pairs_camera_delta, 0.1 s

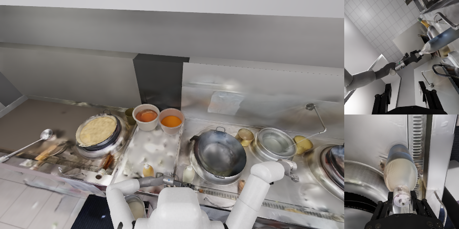R 682 480 1009, 0 70 71, -21 70 -69, 31. L 145 516 979, 96 13 -26, 23 23 95, 51. Camera 1324, 0 -70 -71

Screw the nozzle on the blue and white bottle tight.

R: position x=+0 y=-2 z=-2 rotation rx=+0.1 ry=-0.1 rz=+0.0 grip=-31 | L: position x=+0 y=+0 z=+0 grip=+1
